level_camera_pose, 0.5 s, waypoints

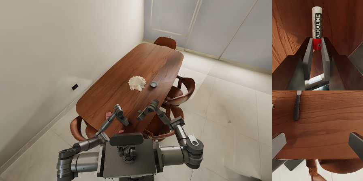R 14 1116 538, -31 92 24, 62 0 78, 79. L -163 1212 472, 14 97 -22, 73 -25 -64, 9. Camera 1295, -2 78 62, 100 3 0
R504779385469592524562500578079 L459803368514597478573475436009

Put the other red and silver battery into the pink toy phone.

R503779384470592524561500579080 L441807378508598485597488478003
